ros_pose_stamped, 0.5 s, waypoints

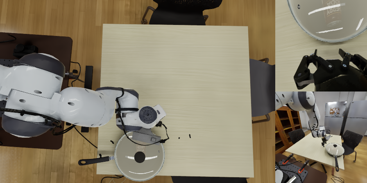R 638 -153 48, 7 -16 -98, -99 13 -9, 87. Camera 574 -84 1103, -1 10 -99, 100 6 0
pose: {position: {x: 0.6378, y: -0.1530, z: 0.0484}, orientation: {x: 0.654, y: -0.752, z: 0.083, w: 0.026}}
gripper: {position: 0.0868}

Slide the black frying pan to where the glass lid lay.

pose: {position: {x: 0.6286, y: -0.1532, z: 0.1679}, orientation: {x: 0.653, y: -0.753, z: 0.083, w: 0.033}}
gripper: {position: 0.0872}
